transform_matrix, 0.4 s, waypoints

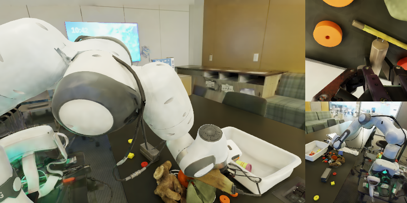R 739 -50 18, 44 23 -87, -47 88 0, 22. Camera 262 -432 552, 39 87 -30, 91 -42 -6
matrix: -0.765 -0.466 0.445 0.739 -0.405 0.885 0.229 -0.050 -0.500 -0.005 -0.866 0.018; gripper: 0.022

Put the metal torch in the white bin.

matrix: -0.818 -0.360 0.448 0.690 -0.328 0.932 0.151 -0.072 -0.472 -0.024 -0.881 0.115; gripper: 0.000
